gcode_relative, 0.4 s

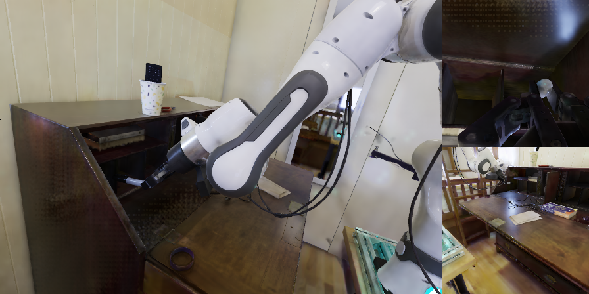R 703 162 110, 67 9 -74, -14 99 -1, 18. Camera 366 587 421, 31 -90 -32, -91 -38 17

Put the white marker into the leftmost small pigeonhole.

G91 G1 X30.2 Y3.0 Z-36.3 A-0.1 B-1.6 C-0.8 S0.0
